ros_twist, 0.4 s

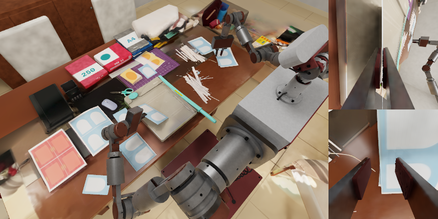R 574 -611 54, -2 -1 -100, -56 -83 2, 33. L 492 222 117, 19 -80 -57, 13 -55 82, 2. Camera 5 505 1043, 40 -36 -84, -67 -74 1

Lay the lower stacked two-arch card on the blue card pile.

right_twist: {linear: {x: 0.000, y: 0.000, z: 0.000}, angular: {x: 0.00, y: 0.00, z: 0.00}}
right_gripper: {position: 0.033}
left_twist: {linear: {x: -0.006, y: 0.019, z: 0.004}, angular: {x: 0.01, y: 0.01, z: -0.03}}
left_gripper: {position: 0.000}
